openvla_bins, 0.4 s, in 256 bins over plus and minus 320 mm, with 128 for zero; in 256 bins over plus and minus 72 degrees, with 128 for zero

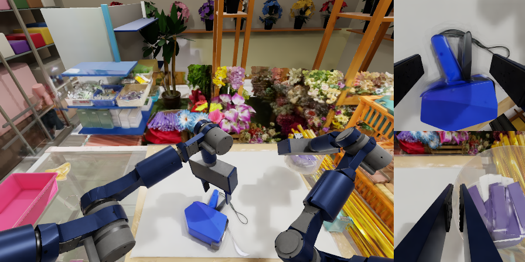R 359 82 736, 2 22 97, 100 0 -2, 7. L 74 227 680, 19 76 62, 78 27 -57, 85. Base. Camera 659, -2 -81 -58

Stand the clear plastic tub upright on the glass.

128 128 128 128 128 128 0 126 110 131 132 159 124 255 128 128 128
